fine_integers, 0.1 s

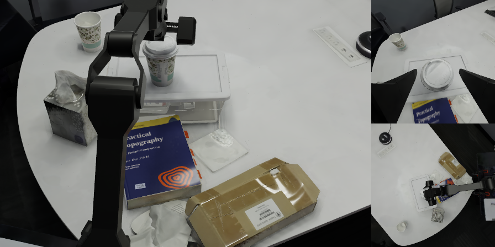R 622 66 276, 69 8 -72, 11 -99 0, 86. Camera -247 -179 922, 67 14 -73, 20 -98 0
62195,6574,27577,-28688,-1530,-11627,8600

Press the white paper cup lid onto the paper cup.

61123,6423,28328,-28712,-1531,-11568,8554
